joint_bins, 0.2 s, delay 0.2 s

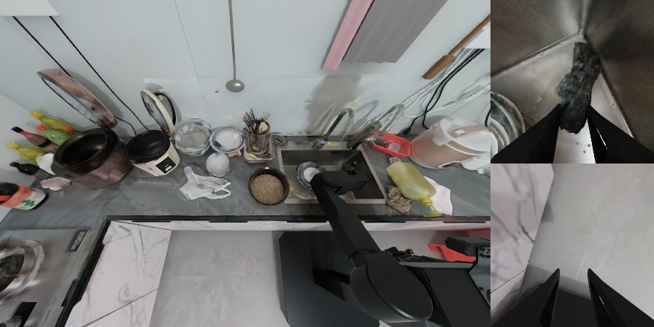R joints 1 24 -13 -4 -59 6 5, 147 -530 -519, 12 -31 -94, -94 -34 0, 43. L joints 69 -1 -102 75 93 50 -40, 610 -89 -122, 37 -17 -91, -43 -90 0, 40. Torso joints 140. Base. Camera 218 569 756, 50 1 -87, 0 -100 -1

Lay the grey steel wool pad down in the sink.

128 128 128 128 128 128 128 111 127 128 128 128 128 128 128 140 128 128 128 128
